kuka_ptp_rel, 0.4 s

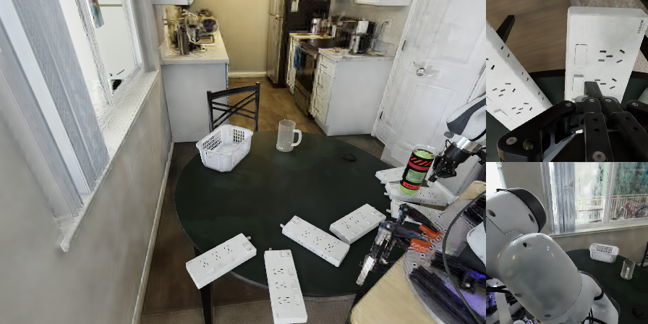R joints -89 67 22 -99 -14 156 -108, 270 -510 85, 21 18 -96, -68 73 -1, 0. Camera 56 644 738, 66 -51 -55, -60 -80 1

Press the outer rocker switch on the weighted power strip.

PTP_REL {A1 0.54, A2 1.98, A3 -0.35, A4 1.58, A5 -0.23, A6 0.50, A7 -0.07}
